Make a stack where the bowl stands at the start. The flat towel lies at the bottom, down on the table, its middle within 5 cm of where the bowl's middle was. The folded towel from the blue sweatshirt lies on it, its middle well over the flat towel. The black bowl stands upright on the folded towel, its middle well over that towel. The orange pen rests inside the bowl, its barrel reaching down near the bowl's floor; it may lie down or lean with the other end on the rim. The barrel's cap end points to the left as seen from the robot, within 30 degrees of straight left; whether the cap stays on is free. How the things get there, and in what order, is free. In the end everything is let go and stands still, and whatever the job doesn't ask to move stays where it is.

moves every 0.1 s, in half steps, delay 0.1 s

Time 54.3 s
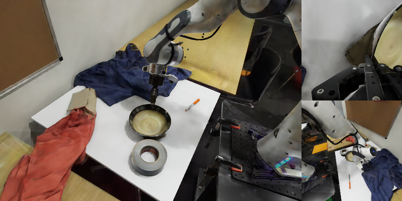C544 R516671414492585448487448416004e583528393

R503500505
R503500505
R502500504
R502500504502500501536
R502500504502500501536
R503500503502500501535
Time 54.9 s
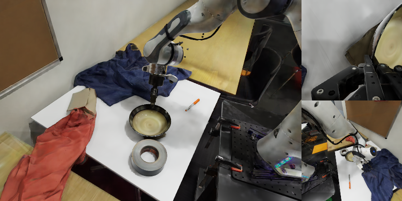C544 R517671415493585449487448415010e582528393

R500498500500500500525
R498498496500500500516
R497498495499500502507
R497498495
R497498495
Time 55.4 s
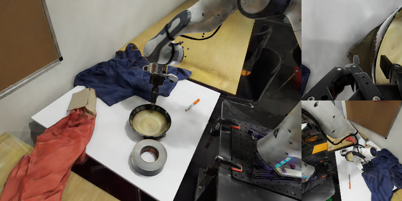C544 R517671415493586449487448415040e583528394

R497498495
R497498495
R498498496
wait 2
R502478510
R503460521
R520428538504492501500
R540402549507486498500
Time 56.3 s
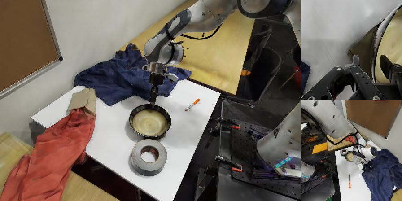C544 R516670416492586449487449415040e583527393

R572408545510480498500
R594426534510478498500
R591454513507480498500
R598472504511472496500
R601482504518462497500
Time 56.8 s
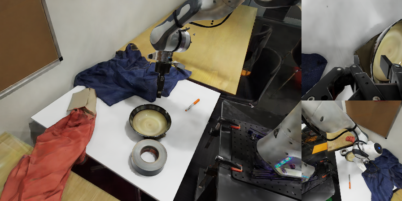C544 R526659425496589454495454411040e589519391

R607484509524456499500
R610484511526454501500
R593480507522462502500
R594482508522464502500
R599486509522462505500
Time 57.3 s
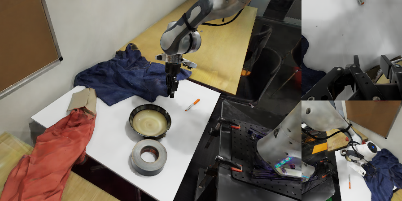C544 R541659428506594465517465408040e593512388

R592488509520466504500
R596496510520462507500
R598502511522460508500
R582502508518466507500
R582514508518464507500
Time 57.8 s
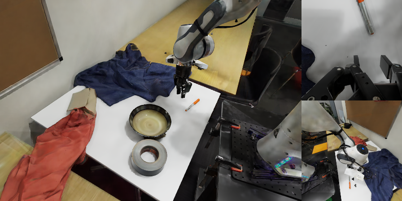C544 R556662431508597479538477410040e597507386

R580524510521460509500
R566520508516466508500
R561526504515468507500
R550528508514470509500
R542532509512472507500
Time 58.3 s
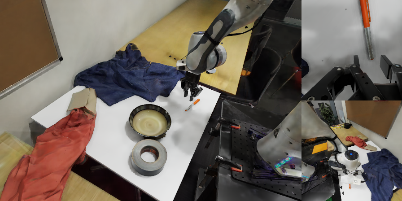C544 R567667433506599490556489418040e600507387

R538536508511474506500
R526528503506482505500
R519524503506484505500
R513522503505486504500
R512520505505486504500
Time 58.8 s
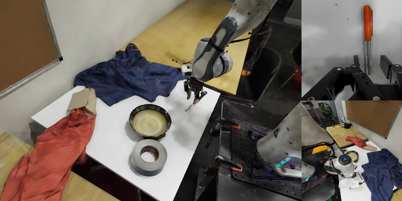C544 R573673434503600496565495424040e600509390

R512520502505488504500
R513520503505488504500
R513520503505488504500
R513520503505488504500
R510514503503492503500
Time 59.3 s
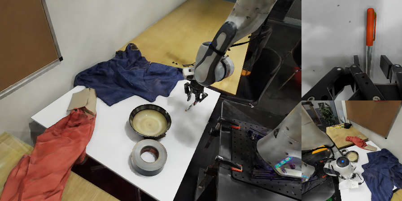C544 R574676434501600499570498428040e600511393

R507508501502494501500
R504504501
hold
R503500503
R505500504
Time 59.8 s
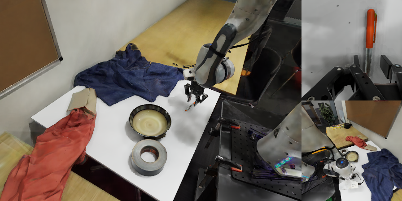C544 R574678434501600500571499429040e600512394

R506500502
R504500501
hold
hold
hold
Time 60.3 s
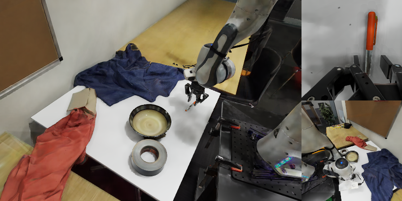C544 R575677435501600500572500430040e601513395

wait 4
R503510497
R502518494
R502524494
R501524496
R498522499500500500483
R497516503500500500483
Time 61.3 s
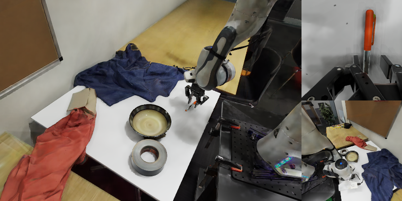C544 R576680433500600500572500431039e600514396

R496512505500502500485
R495510506500502500495
R494508508
R494506508
R494506508
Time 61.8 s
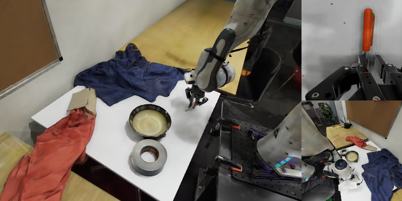C544 R576682433501600500572500431023e599515397

R494504508
R494504508
R496504505
R499502502500502500477
R500500500500502500477
R501500498500502500480
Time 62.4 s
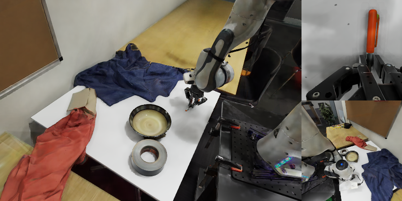C544 R575682434500600500572500431015e599516397

R501498498500500500490
R501498498500500500490
R501498498500500500490
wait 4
R498478499
R497456497
R492436494500514500490
R492422488497528500490
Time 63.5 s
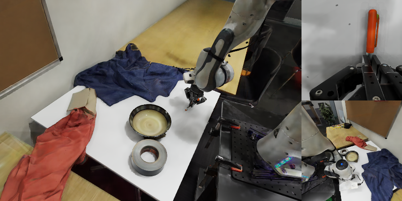C544 R575681435500600501571501430010e599515396

R489414478497542500490
R486412473496550499490
R481414466497554497490
R478418464497554497490
R474424460498556499490
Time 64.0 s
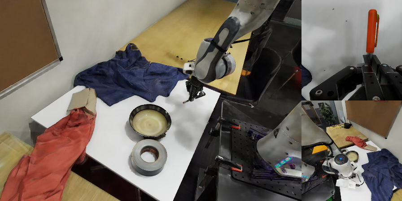C544 R571670434499600501550501413010e602507389

R469430459498556499490
R468442457498556499490
R468452457497554497490
R466462459496556499490
R466468459497556500490
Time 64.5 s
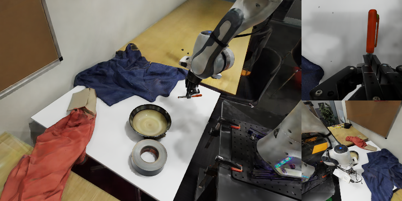C544 R564661429500600501517501401010e600501378

R464472459497556500490
R461476460497556500490
R456478456497556500490
R451482456497558500490
R448484456496558499490
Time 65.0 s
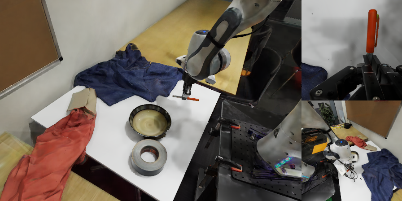C544 R556658423500600501482501402010e597500372

R444486458496558499490
R442488460497556500490
R441490461497556500490
R441494461497556500490
R441496461497558497490
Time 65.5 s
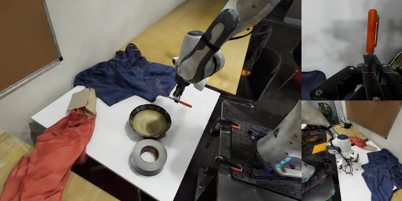C544 R545657415499600501448500414010e593500366

R440500463497558497490
R439502464497558497490
R439504464497556497490
R440506466497556497490
R440506466497556497490
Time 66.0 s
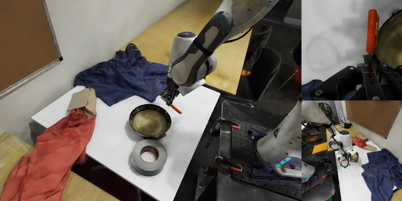C544 R535656408499600501421500438010e589501360

R440506466497556497490
R443506465498556499490
R446508468498558499490
R449510471497558497490
R455514473497556497490
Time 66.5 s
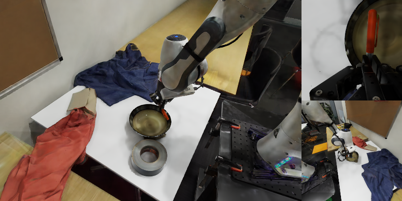C544 R525656402499600501405499470010e584503355

R454520474497554497490
R452526473497552497490
R458540475497554497490
R463552479500554497490
R472560487500552497490
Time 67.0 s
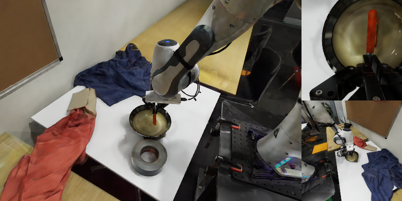C544 R518660397499600500400499504010e578508351

R476560491500546497490
R480552496500538500490
R481536497500526500490
R483528496500516500490
R483522496500508503490
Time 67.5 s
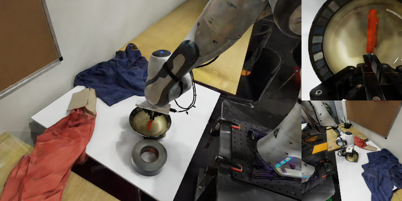C544 R516669396501600500404501529010e571515349

R484522492
R485522493
R487524494
R485524496
R487520497
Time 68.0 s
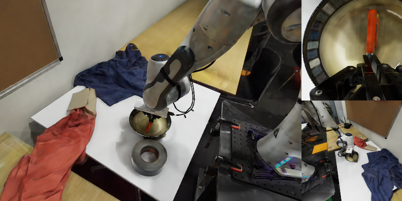C544 R516673396501600500405501531010e569517349

R486514498
R486508498
R487504497
R487502497
R488502495
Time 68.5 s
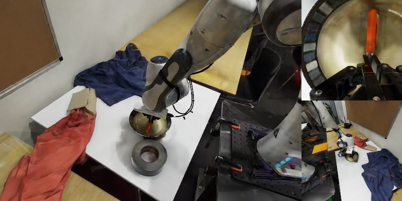C544 R515675396501600501405501532010e568519349

R491502498
R496502499
R497502500
hold
hold
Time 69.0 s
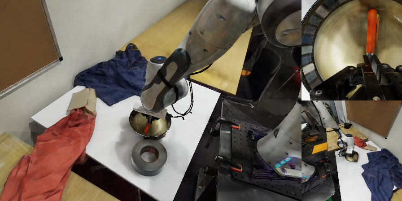C544 R514675395500600500405500532010e568519349

hold
hold
R501500498500502500520
R501500498500502500520
R500500500500500500520
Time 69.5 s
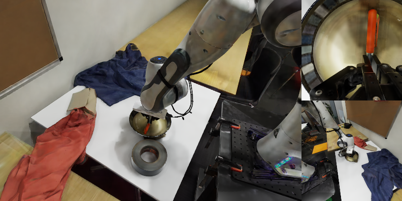C544 R514675395499600500405500531014e567520349

R500500500501500498511
hold
hold
hold
hold
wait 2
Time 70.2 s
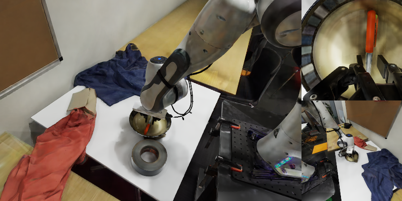C544 R514675395499600500405499531030e567520349

hold
R503498503
R503482503
R503464503
R504432498
